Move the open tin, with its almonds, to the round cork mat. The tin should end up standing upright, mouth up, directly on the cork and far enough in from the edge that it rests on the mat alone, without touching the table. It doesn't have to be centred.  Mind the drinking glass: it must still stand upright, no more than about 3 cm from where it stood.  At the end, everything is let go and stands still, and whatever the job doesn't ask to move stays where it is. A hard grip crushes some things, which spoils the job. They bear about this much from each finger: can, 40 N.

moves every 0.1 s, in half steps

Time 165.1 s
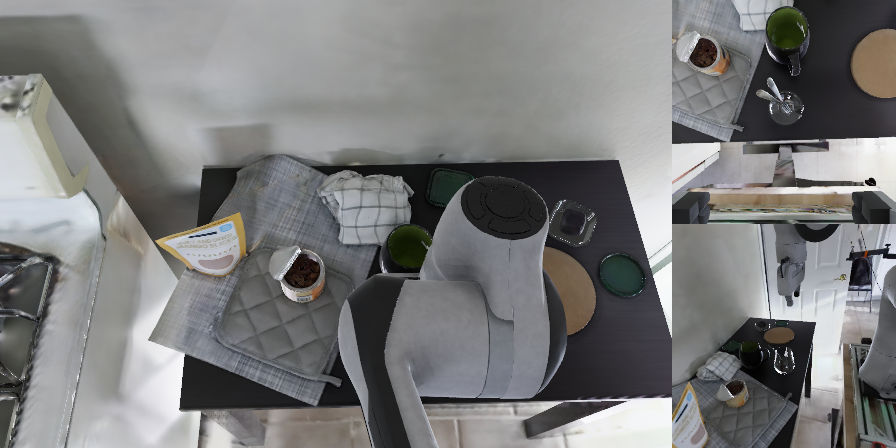C563 R532672304498600496600502499078e532583192

R485512510503498497460
R470524523509496495460
R437552546509476495470
R407580561505460496492
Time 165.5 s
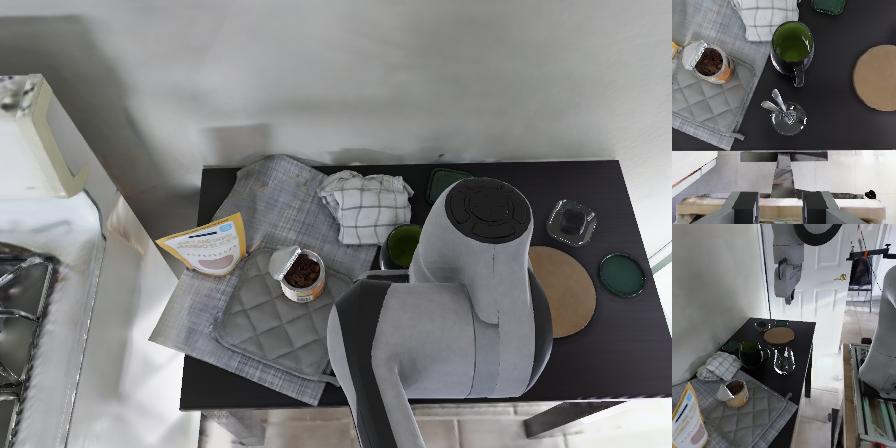C563 R528673308499600502600500504027e532582195

R392600568497438497508
R391610572493424498500
R399606573492414499500
R409596575492412499500
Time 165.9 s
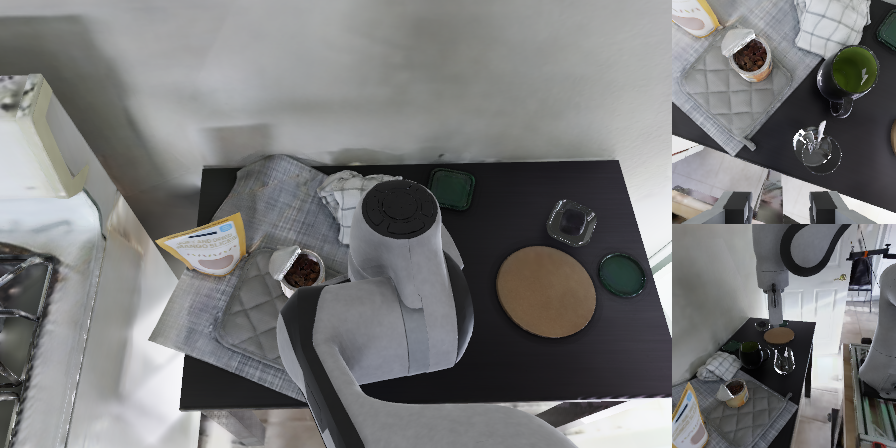C563 R513687316500600502591499541031e532578213

R415590573494410500500
R418588570496410498500
R416590568496408498500
R416594568496408498500
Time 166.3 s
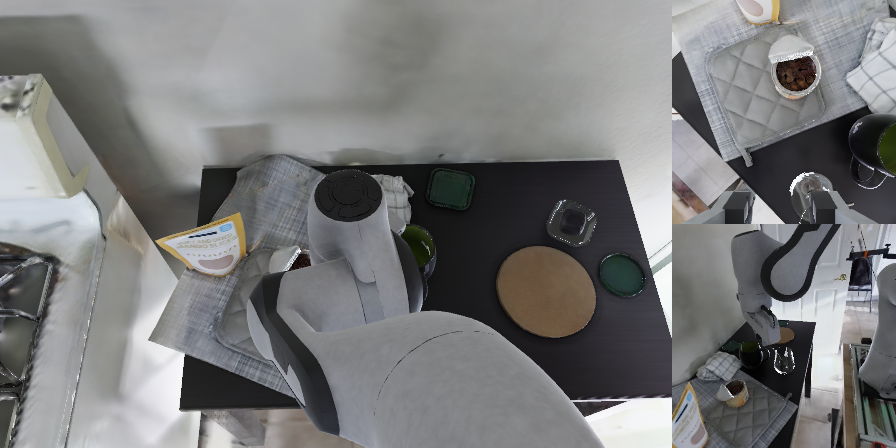C563 R501698325499600501563500577031e528578233

R409608572497410497500
R403622577497412497500
R409630572497432497500
R419634566497450497500
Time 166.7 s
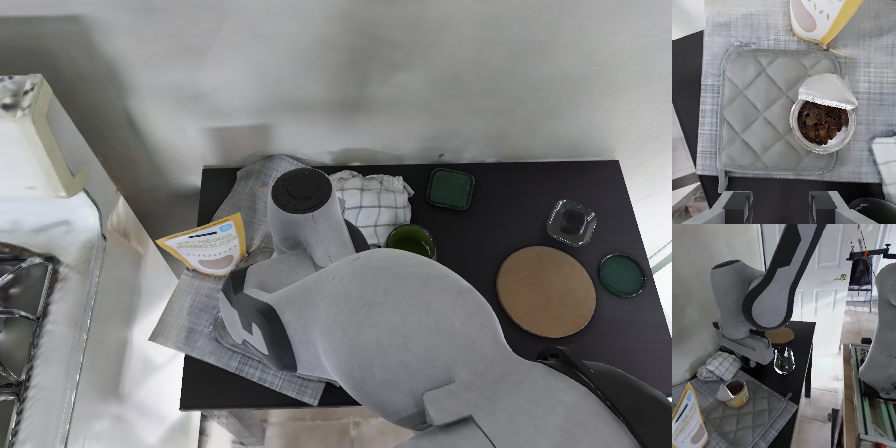C563 R488712334499600501529500596031e521583252

R442616552499470498500
R458596541499482498500
R475560526499488498500
R486532517500492497500
